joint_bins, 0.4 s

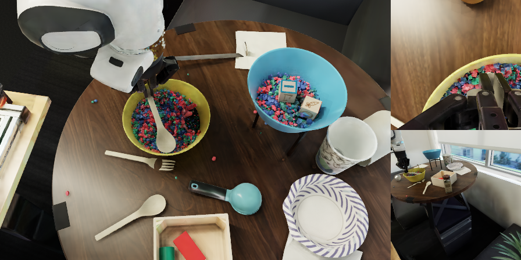R joints 10 -1 16 -132 10 131 79, 445 251 82, -6 12 -99, 87 50 1, 9. Camera 606 -112 668, -8 44 -89, 98 17 0

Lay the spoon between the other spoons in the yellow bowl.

128 128 128 128 127 128 128 60
